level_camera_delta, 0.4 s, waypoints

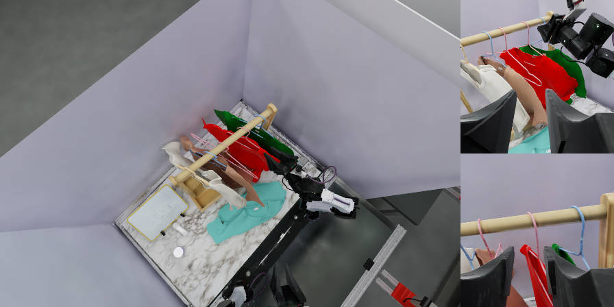R 161 898 258, -58 -42 70, 72 15 68, 36. L 172 849 -163, -6 -25 96, 99 10 9, 35. Camera 1478, 0 96 27, 100 0 0

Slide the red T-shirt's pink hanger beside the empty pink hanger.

R489522503496503485499 L500500500499500500500
